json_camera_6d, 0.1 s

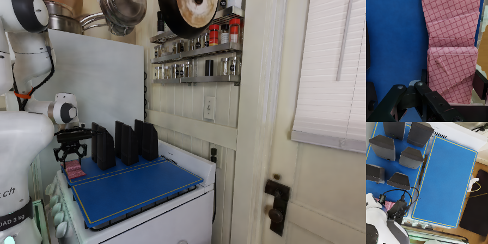R -539 211 918, -2 98 18, -77 10 -63, 60. Camera 444, 3 -98 -17
{"arm": {"position": [-0.539, 0.211, 0.918], "rotation": [0.638, 0.155, -0.755, -0.770, 0.102, -0.630], "gripper": 0.060}}

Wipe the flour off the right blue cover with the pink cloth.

{"arm": {"position": [-0.539, 0.212, 0.918], "rotation": [0.637, 0.146, -0.757, -0.771, 0.094, -0.630], "gripper": 0.020}}
